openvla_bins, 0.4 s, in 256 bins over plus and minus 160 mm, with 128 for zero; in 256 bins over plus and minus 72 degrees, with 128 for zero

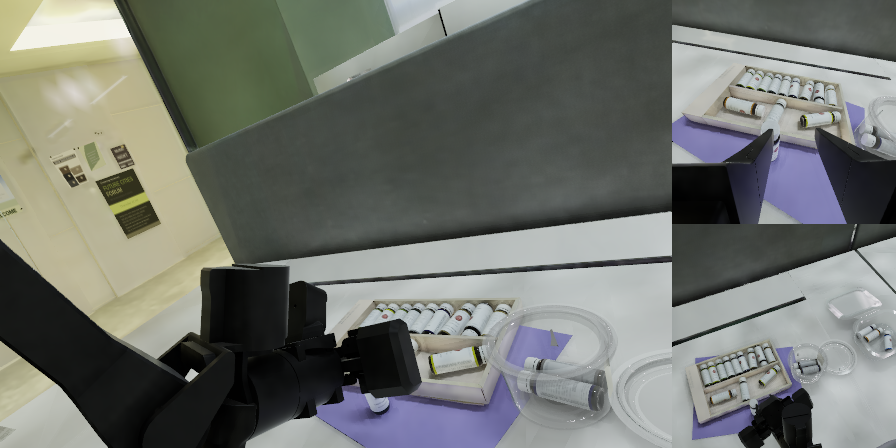R 29 147 469, 56 7 83, 80 -31 -51, 38. Camera 359, -37 -90 -25

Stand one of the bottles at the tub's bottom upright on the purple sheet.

180 101 110 64 134 114 80
